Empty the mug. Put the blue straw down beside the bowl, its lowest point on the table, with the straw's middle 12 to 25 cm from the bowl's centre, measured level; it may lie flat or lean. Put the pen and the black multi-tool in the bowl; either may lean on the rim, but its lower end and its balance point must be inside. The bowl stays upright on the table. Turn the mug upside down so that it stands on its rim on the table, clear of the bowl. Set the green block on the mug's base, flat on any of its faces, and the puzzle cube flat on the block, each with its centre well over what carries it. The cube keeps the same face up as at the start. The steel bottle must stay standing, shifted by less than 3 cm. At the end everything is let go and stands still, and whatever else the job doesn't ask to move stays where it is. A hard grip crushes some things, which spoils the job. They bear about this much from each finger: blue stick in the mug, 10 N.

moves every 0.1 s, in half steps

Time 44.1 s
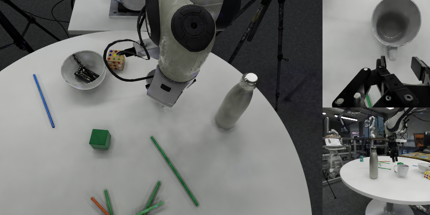C562 R509644339492596527595500530047e491520425

R500572493500502500488
R500558503500500500491
R497548507
R497536507
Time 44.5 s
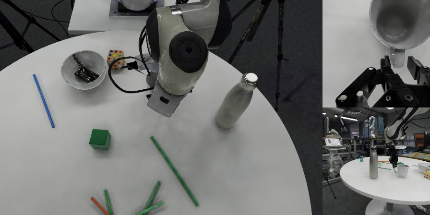C562 R508656340492596527596500530036e492525421

R499528506
R498512501499500498464
R499506498499500498464
R500500497499500498467
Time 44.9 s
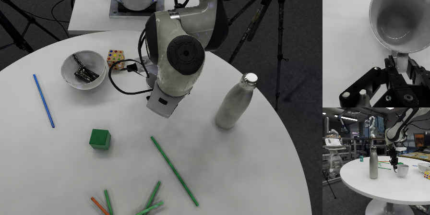C562 R508658341492596527596500530024e492525420

R502500499500500500477
R502500499500500500484
R502500499500500500484
R502500499500500500484
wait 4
R500482500
R500462500
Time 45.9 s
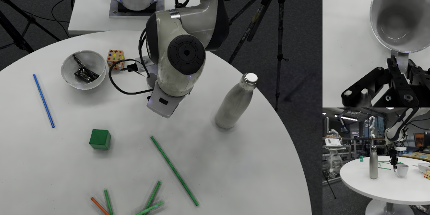C562 R508658340492596527596500530016e492525420

R498432501
R498418504
R498416504
R498420504
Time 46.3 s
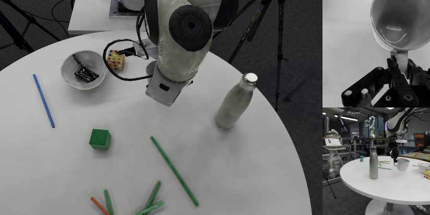C562 R508641340492596526596500529016e491519426

R498454501
R498484501
R498508501
R498502501
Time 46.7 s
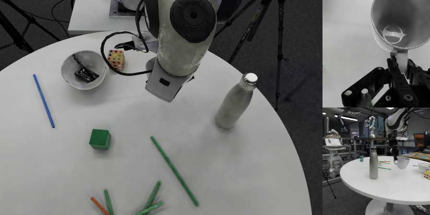C562 R508638340492596527596500529016e491518428

R498494501
R497496502
hold
hold
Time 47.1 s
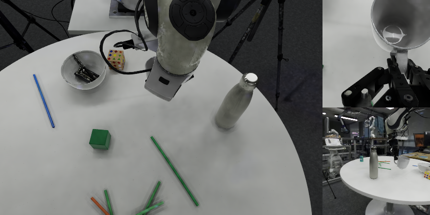C562 R508637340492596527596500530016e490517429

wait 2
R498500501492508503490
R495500503486514508490
R491498511479520512490
R489496512478526513490
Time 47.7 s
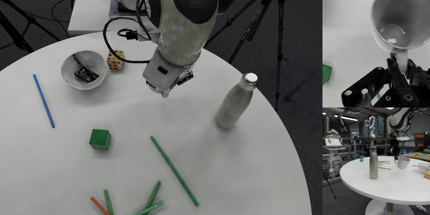C562 R507637341489598517598508517016e491514433

R486498512476528514490
R485500510476528514490
R488500511474526516490
R488498511474526516490
